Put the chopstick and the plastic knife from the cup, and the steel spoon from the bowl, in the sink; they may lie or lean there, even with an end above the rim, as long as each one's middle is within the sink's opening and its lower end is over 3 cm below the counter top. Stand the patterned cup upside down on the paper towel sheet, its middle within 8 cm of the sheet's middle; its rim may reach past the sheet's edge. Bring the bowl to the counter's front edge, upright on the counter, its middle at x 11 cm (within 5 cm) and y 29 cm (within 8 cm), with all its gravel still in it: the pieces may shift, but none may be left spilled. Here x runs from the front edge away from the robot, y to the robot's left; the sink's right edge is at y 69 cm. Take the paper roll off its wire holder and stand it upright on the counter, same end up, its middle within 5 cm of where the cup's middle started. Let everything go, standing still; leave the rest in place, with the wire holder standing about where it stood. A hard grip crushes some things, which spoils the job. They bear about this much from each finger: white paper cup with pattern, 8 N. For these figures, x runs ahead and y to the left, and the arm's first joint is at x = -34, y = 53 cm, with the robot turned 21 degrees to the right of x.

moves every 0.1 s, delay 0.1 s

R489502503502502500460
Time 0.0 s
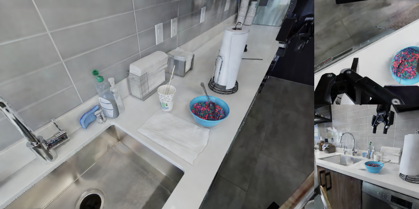C540 R606557370497599488409493460087e638490263

R477505506503503499460
R453510513507507499460
R432514518511511499460
R418518522514514498469
R412519523515516498479
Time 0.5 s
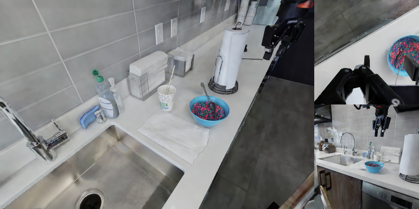C540 R586560376500600500405500469043e634489266

R412520524518519498488
R414519526520521498500
R418519529523524496500
R419518531525526496500
R419517532526527496500
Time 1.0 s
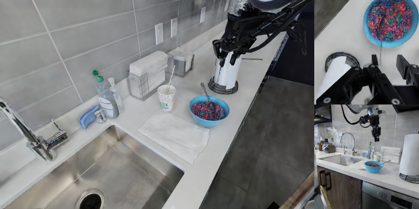C540 R554568383509596527400509499036e623488275

R418517534527528496500
R416520534527527497500
R412524535527527498500
R412531531524527498500
R412536527522526498500
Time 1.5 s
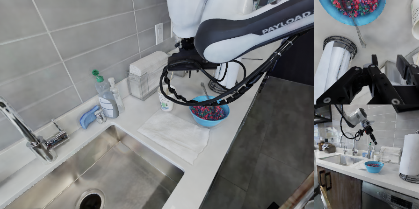C540 R528575390526581552406511531036e608492292

R416541525521525499500
R421544525520524499500
R444536527516520499500
R465526529513517499500
R483511526508512499500
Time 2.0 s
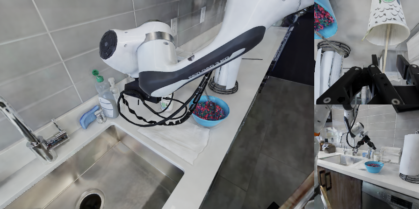C540 R504591395542567561417503555036e585508314

R492498519505507499500
R495491512503504500500
R497489506503502500500
R498490504503502499500
R499493503
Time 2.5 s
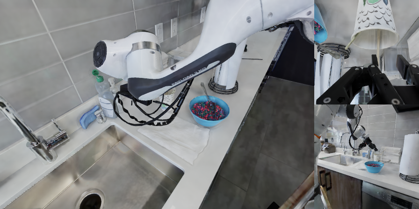C540 R502592399546565560420500560036e579515317

R499496502
R499499502
R500501502
R500501502
hold
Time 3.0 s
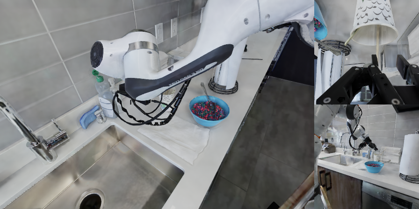C540 R502591400547564561421500561036e578515317

hold
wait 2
R508500508499499500500
R517501516499498500500
R528503529499497500500
R536505539499495501500
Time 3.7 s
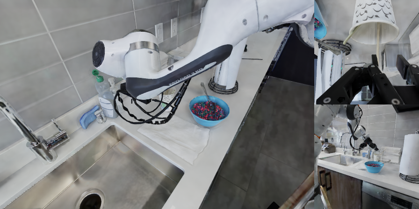C540 R504592404548563561422500562036e579515318

R536505538499495501500
R533504531499495500500
R525502519499495500500
R517501511499495500500
R511499503499495500500
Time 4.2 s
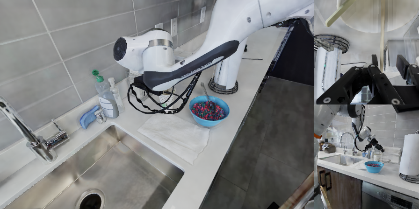C540 R514594417547564561421500562036e583514322

R507498500499495500500
R506497498499495500500
R505497498499495500500
R505497498499496500500
R505498498499496500500
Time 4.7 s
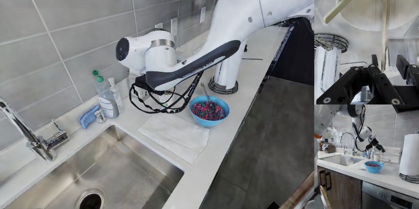C540 R515594418546563562420500560036e584513321

R506499497499497500465
R506501497499497500465
R505502497499498500469
R503503497499499500478
R500502498499500500487
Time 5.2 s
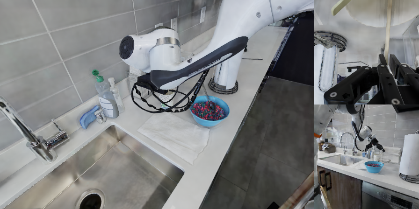C540 R516593417544564563418500558005e586511320

R498502499
R498492500
R498482501
R499461502
R500442503
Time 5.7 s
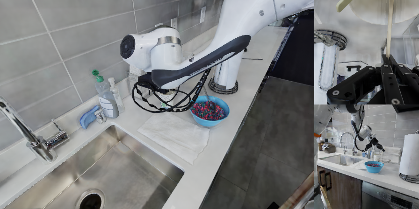C540 R516588418543563564417500556005e588509318

R502430502
R504426501498503500496
R503440499497504500496
R502456498497504500496
R500479497497503500496
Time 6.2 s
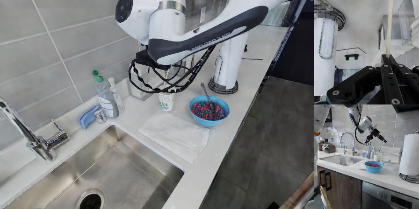C540 R518563420543562565417498556005e591504314

R498494496496503500496
R498502495496503500496
R498503495496504500496
R498503496497504500496
R498503496497504500496
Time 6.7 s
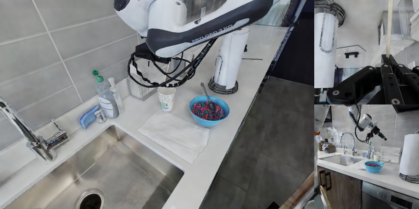C540 R518562419543563565417499556005e591504314

R497503498497503500496
R496503500
R497502502
R498502502
R499501501
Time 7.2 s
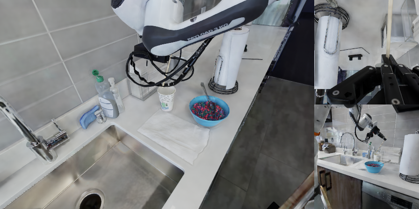C540 R517563418545565562419500558005e590505315

hold
hold
R501498499
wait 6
R495501491499501502496
R488503483497503504496
